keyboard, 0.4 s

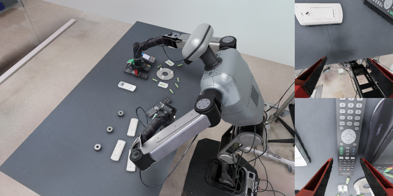R -63 1121 1214, 1 100 0, 43 0 90, 59. L 126 1060 659, 7 98 19, 48 -20 85, 100. Camera 1167, 0 76 64, 100 0 0

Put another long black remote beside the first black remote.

R> d35 r29 s64 i1 q14 j2 x1
